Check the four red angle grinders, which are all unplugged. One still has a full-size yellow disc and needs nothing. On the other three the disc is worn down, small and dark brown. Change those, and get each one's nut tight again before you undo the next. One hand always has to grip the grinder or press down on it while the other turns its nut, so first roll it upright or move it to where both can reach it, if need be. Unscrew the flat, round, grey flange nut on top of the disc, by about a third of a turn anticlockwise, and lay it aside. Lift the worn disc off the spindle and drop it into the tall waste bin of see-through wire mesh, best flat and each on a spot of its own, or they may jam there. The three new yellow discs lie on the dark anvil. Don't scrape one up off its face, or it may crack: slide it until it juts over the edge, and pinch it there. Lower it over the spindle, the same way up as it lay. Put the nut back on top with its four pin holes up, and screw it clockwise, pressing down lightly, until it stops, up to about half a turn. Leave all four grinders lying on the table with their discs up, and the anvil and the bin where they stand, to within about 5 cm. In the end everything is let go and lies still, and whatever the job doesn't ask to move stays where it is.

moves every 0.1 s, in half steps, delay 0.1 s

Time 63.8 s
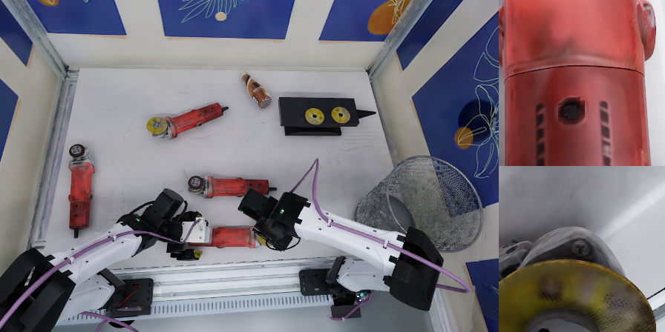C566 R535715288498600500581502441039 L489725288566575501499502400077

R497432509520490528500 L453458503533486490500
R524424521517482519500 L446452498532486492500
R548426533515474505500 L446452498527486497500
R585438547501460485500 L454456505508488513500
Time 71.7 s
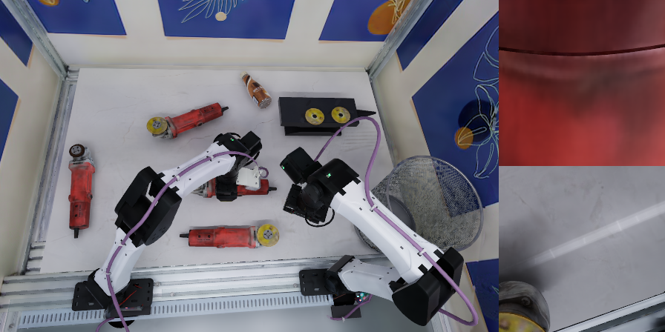C566 R553699300500600499593500464039 L504727327497600496504496400053

L504466508508500496490
L504468506506500496490
L504474506506500496490
L503484503
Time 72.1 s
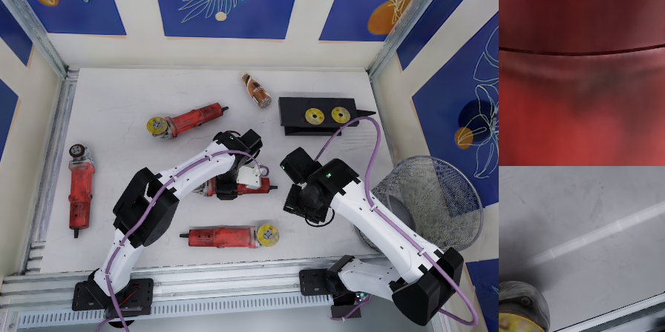C566 R553699300500600499593500464039 L504723327499600498504498400053

L501496503
L500506500
L500508500
L500508500
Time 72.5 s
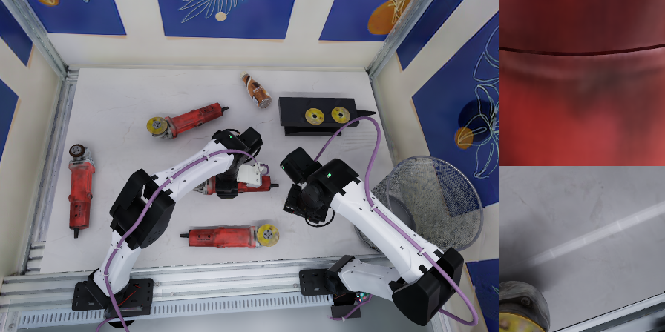C566 R553699300500600499593500464039 L504722327499600499504499400053

L500508500
L500508500
L500508500
L500508500
L500508500
L500508500
L500506500500490500490
L500506500500478500490
L499506502500456500490
L501506503500440500490
L501504504500416500490
L500504506500398500490
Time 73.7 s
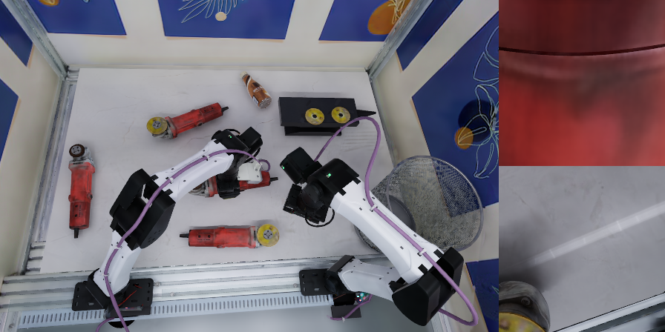C566 R553699300500600499593500464039 L504722327499600499522500403053

L500504511500386500490
L500502513500380500490
L501502515500376500490
L497506514497374501490
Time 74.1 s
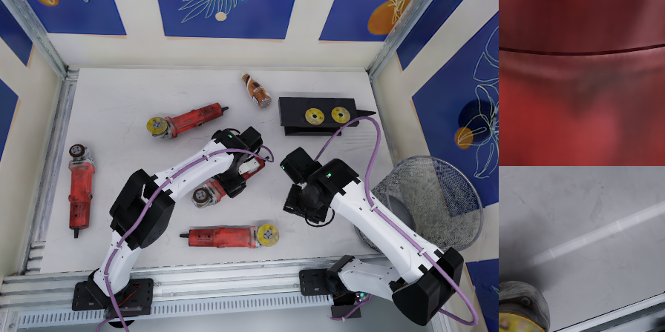C566 R553699300500600499593500464039 L505721328500600500567500425053

L497510509497374501490
L494514504495374502490
L494516500495374502490
L494516500495372502490
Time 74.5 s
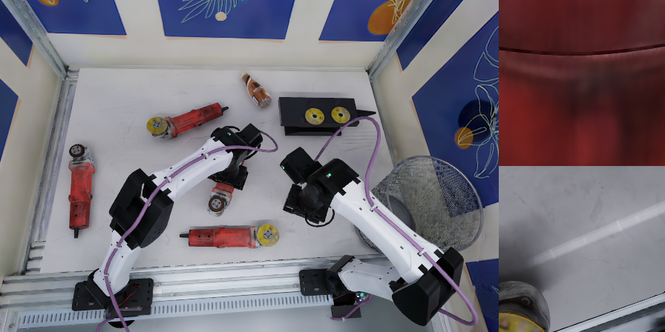C566 R553699300500600499593500464039 L505720329501600501597499474053

L491516495495372502490
L491516490495372502490
L488518481495374502490
L485520471495374502490
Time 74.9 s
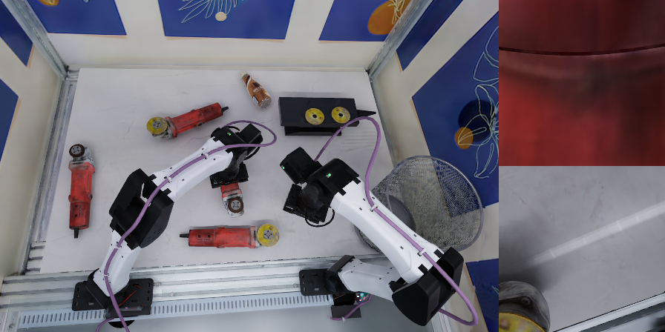C566 R553699300500600499593500464039 L505720329501600501595499532053

L485520465495382502490
L490508467500390500490
L498496474506406496490
L503494473508420494490
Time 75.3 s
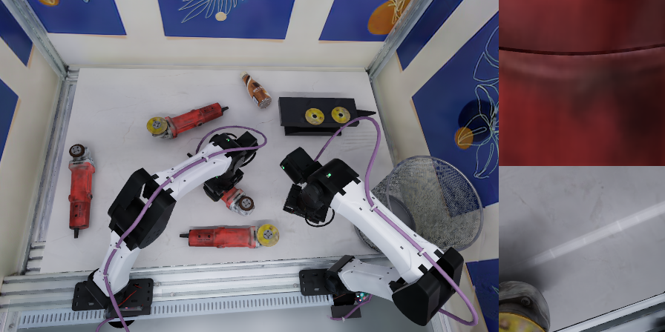C566 R553699300500600499593500464039 L501725324497600496559505581053

L504498476506436496490
L503506480506450496490
L503516486503466497490
L501520490503480497490
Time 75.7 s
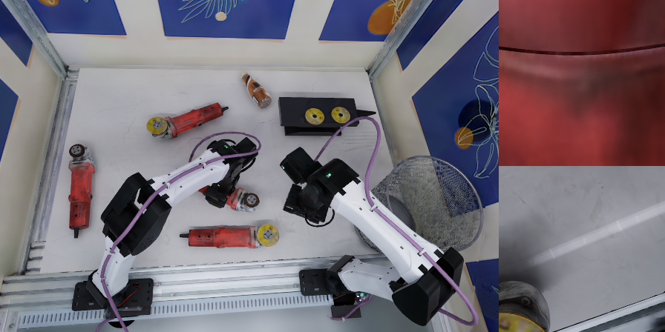C566 R553699300500600499593500464039 L501726321498600498536503593053

L504520495503488497490
L505520498503494497490
L504518495
L502520494
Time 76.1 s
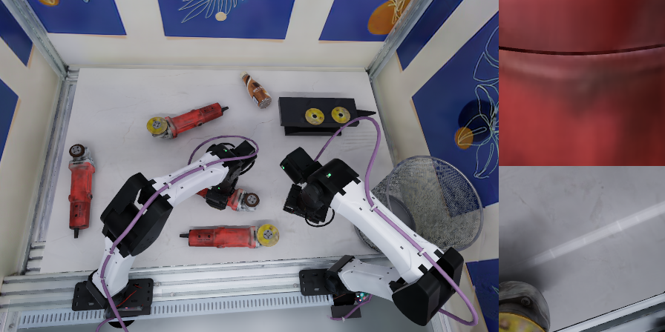C566 R553699300500600499593500464039 L501728321499600499532501595053

L501520492
L501518492
L501516492
L501514492
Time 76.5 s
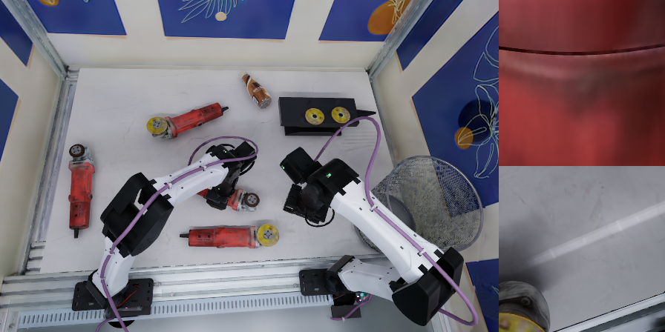C566 R553699300500600499593500464039 L502729322500600500532500595053

L499514491
L498514489
L499512491
L500508494
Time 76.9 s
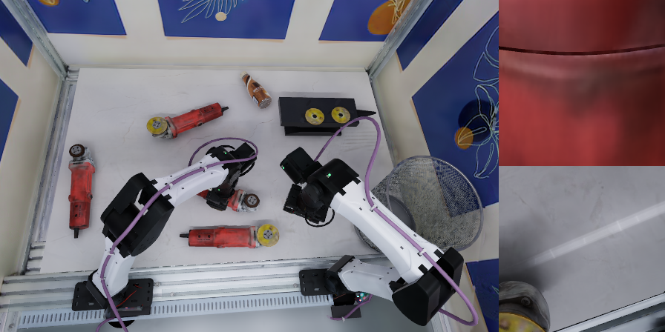C566 R553699300500600499593500464039 L501730321500600500532501595053

L499506496
L499506496
L499506496
L499506496
L499506497
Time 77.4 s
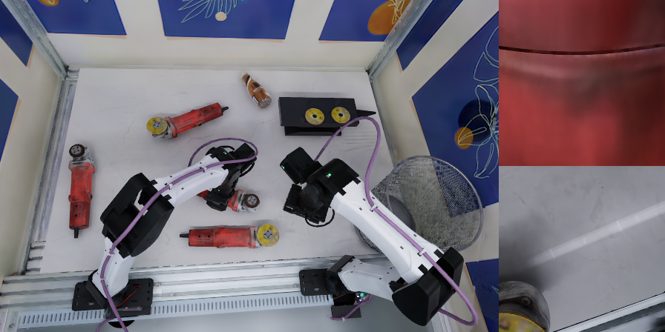C566 R553699300500600499593500464039 L501730321500600500531500595053

L499506497
L499506497
L499506497
L499506497
L499506497
L499506497
L499504497
L499504497499500502529
L501504498500500500529
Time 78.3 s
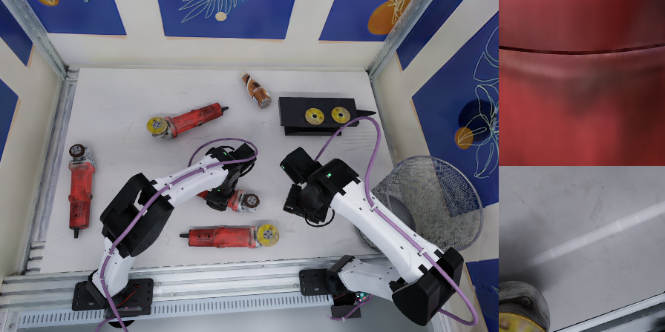C566 R553699300500600499593500464039 L501730321500600500531500595054

L499504497499500502526
L495502502
L492500506
L492500506
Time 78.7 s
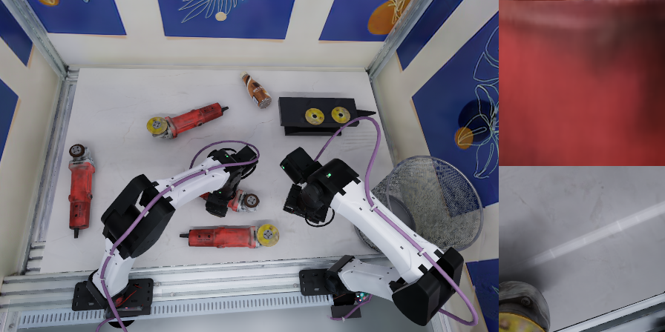C566 R553699300500600499593500464039 L502731320500600500533500594081

L494500504
L495496502500498500500
L495490502
L497474503504498495500
L496456505507498492500
R484502509504500501500 L484434509509498486500
R468502519505500504500 L469416515511498481500
R429504541511500510500 L432422525507498473500
R390506559516502514500 L405434530501500466500
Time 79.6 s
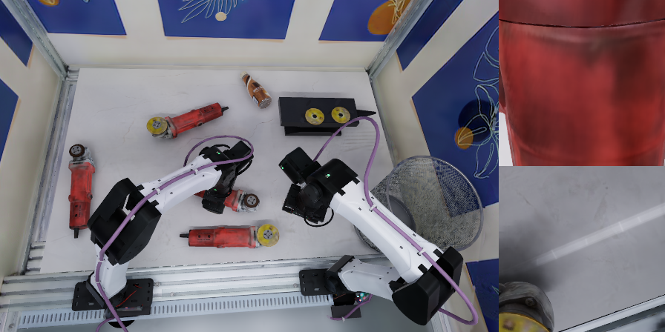C566 R551699301499600500593501464039 L498721322507600505529493595081

R363508567519502519500 L386454528500502462500
R350508566519506524500 L388462525504508459500
R376506552517506523500 L424470512507514462500
R400504539514508520500 L457470508510518465500
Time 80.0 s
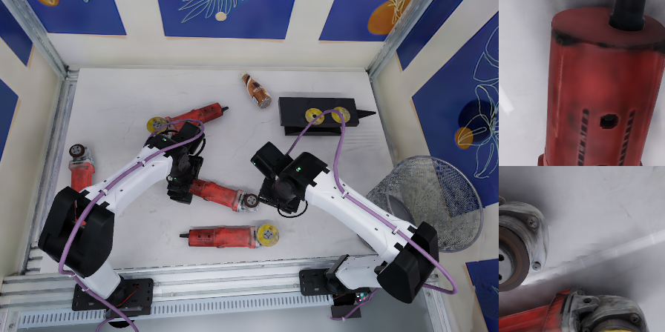C566 R531701310491599508594511466039 L474716326520598504519492598081

R438502525510506514500 L495478507511518474500
R460500518506506508500 L514484503508518482500
R476500513502504505500 L520486503509514486500
R482500511 L516486503508510488500
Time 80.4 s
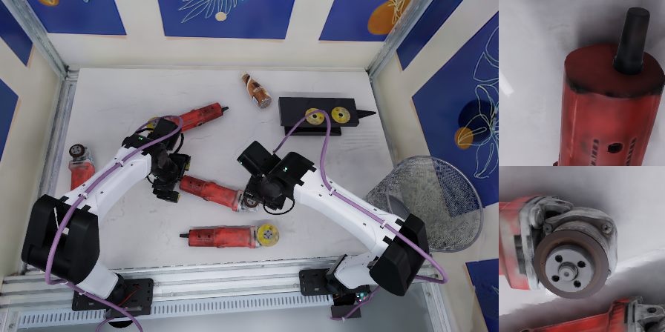C566 R526701311488599511592515464039 L472715326527596504523489597081

R482502509 L513486505508508490500
R482502509 L513486505508508490500
R485502507 L511488504507506492500
R490500505 L508492503504504495500
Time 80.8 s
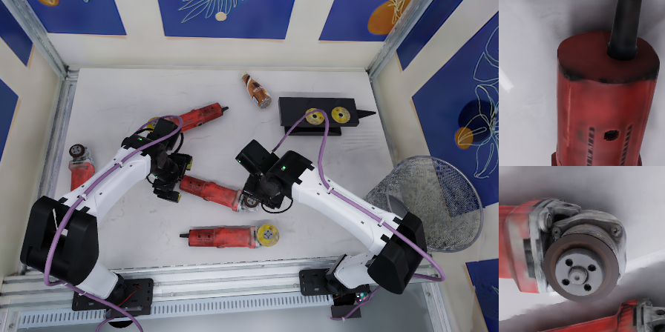C566 R525701312487599511592516464039 L473714326530595505525487596081

R496500501
hold
hold
hold
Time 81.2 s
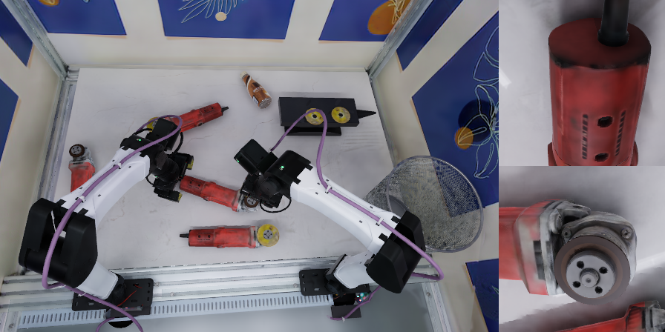C566 R524701313487598512592517464039 L474713326531595506527485595081

hold
R498510499497500497500 L500508506497500501500
R498520499496498494500 L502514511495502502500
R496542501489498488500 L509530518490506505500
R496558499486498485500 L512546525485510507500
R496562499486498485500 L516556522480510508500
R499556497486498485500 L516558508478510509500
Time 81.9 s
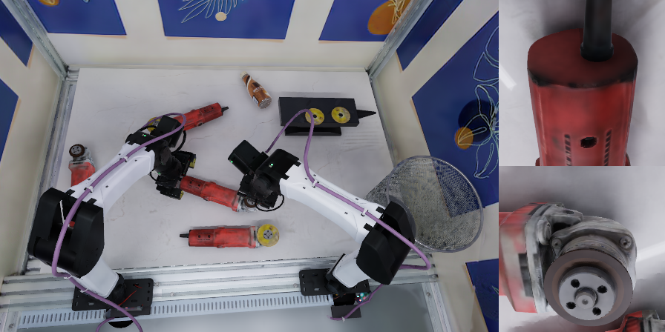C566 R523709313493600505593508463039 L475718330530595502530489595081

R501540496489500488500 L515552494478508509500
R503530497493500491500 L511548487480508510500
R503518497496500494500 L510542482482506509500
R503512497 L508536482485506507500
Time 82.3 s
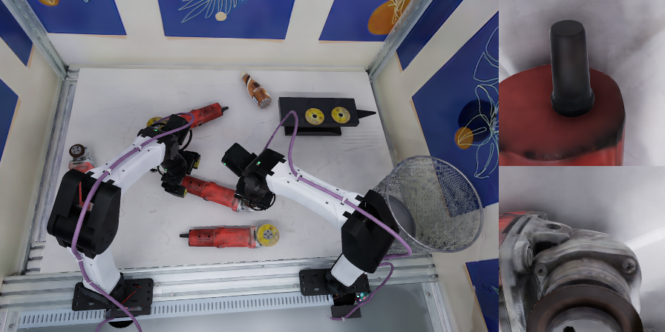C566 R522715313498600501593502463039 L477724331528596496532494595081

R505508498 L507528486488504504500
R506508496 L506524489490502505500
R506506496 L505520491492502504500
R506506496 L505520491492502504500
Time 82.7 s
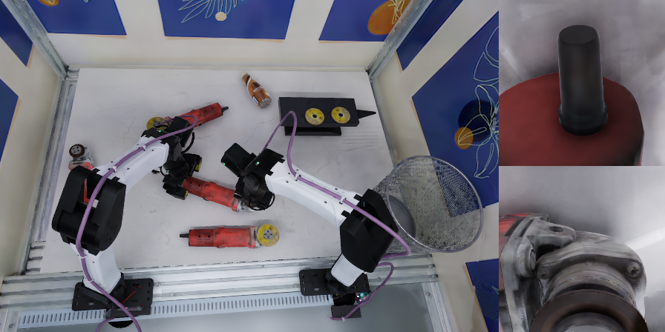C566 R522715313498600501593502463039 L477726330527596494533497594081

R506506496 L505520491492502504500
R506506496 L505520491492502504500
R506506496 L503520491492502504500
R506506496 L503516492492500504500
R506506496 L501508498
R506506496
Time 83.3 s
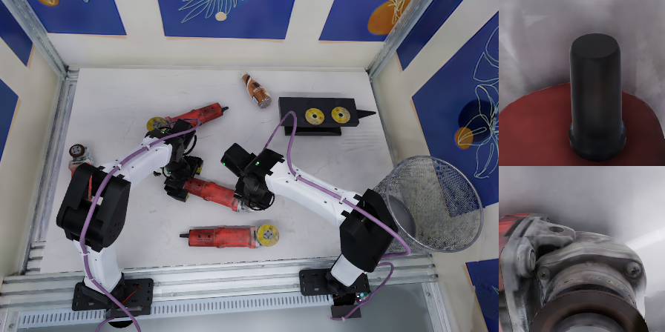C566 R522715313498600501593502463039 L478729329526596490534500594081

R506506496 L499496502
R506506496 L499496497
R506506496 L498498495
R506506496 L498500493
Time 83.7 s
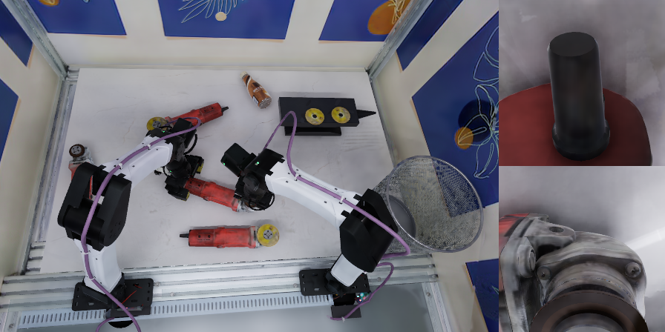C566 R522715313498600501593502463039 L478729330526596491534499594081

R506506496 L498500495
R506504496 L498500495
R506504496
R506504496
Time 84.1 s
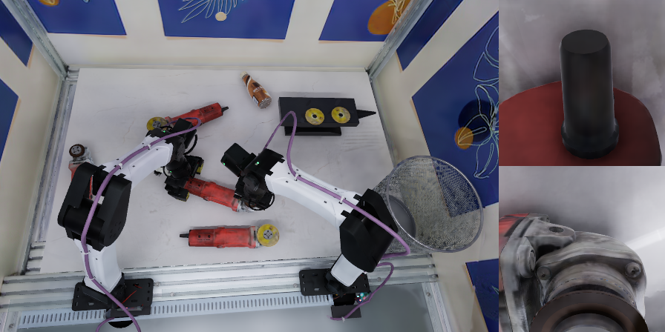C566 R522715313498600501593502463039 L478729329525596490534500594081

R506504496
R506504496
R505502498 L500500500500500500460
R505500498 L500500500500500500460
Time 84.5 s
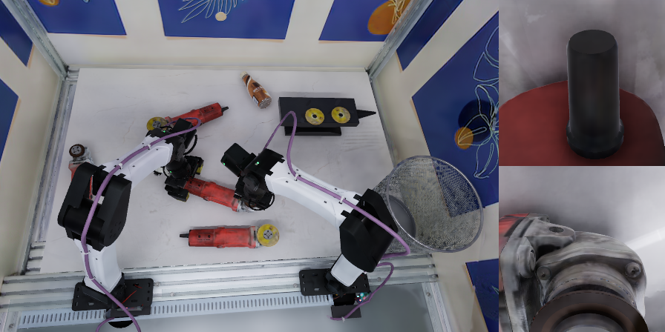C566 R522715313498600501593502463039 L478729329525596490534501594064

R505498498497500497461 L499500502500500500460
R505498498499500497461 L501500504503500499460
R497498501499500502475 L501500504503500499460
R497498501499500502475 L501500504503500499460
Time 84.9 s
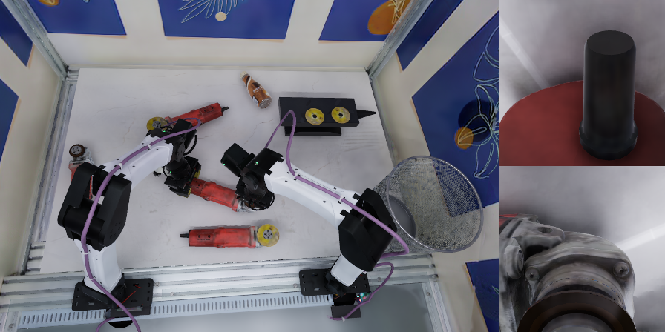C566 R523715313500600500593500463026 L478729329525596489534502594049

R497498501499500502475 L501500504
R497498501499492502490 L501500504
R497498501498484499490 L501500504
R497498501498466499490 L501500504
R497498501498446499490 L501500504
R497498501499420502490 L501500504
